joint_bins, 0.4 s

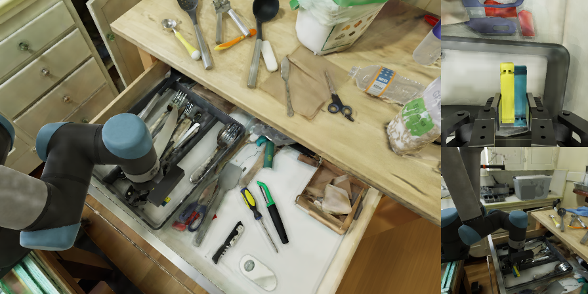R joints -231 -77 147 -158 -93 33, 299 -175 -97, -5 0 -100, -99 -10 5, 23. Camera 232 -451 612, 35 29 -89, 64 -76 1

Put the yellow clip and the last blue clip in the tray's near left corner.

130 128 129 127 128 125 1
